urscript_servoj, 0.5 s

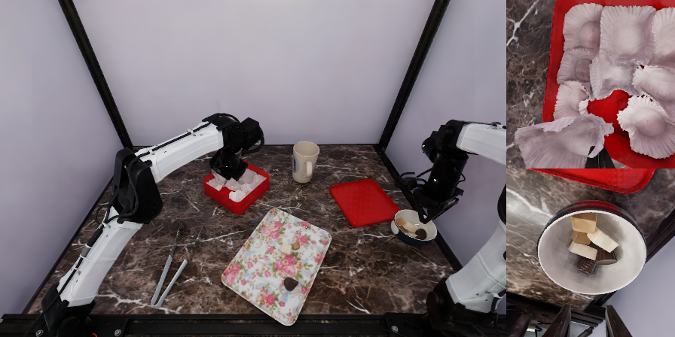R joints -10 95 74 -78 6 -38, 245 -471 115, -17 -5 -98, 43 -90 -3, 32. L joints -44 143 142 -79 -24 -13, 421 93 114, 40 18 -90, -41 -84 -35, 3. Camera -171 -3 652, 76 1 -65, 0 -100 -1
servoj([-0.1727, 1.6524, 1.2918, -1.3604, 0.0972, -0.6701]) # right
rq_move(171) # right
servoj([-0.7711, 2.4877, 2.4750, -1.3725, -0.4241, -0.2214]) # left
rq_move(247) # left

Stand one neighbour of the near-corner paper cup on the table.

rq_move(173) # right
servoj([-0.6458, 2.4726, 2.4436, -1.3580, -0.4185, -0.2194]) # left
rq_move(248) # left
